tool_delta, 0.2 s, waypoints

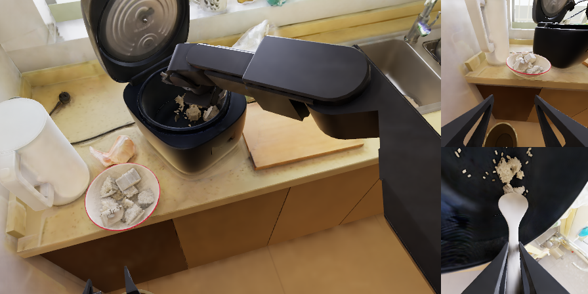R -7 579 533, 37 89 28, 31 -40 86, 16. L -227 683 138, -33 24 91, 94 0 34, 70. Camera 773, 0 83 56, 100 0 0

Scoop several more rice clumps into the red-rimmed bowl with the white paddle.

R513490507499500498484 L500499500500500500499
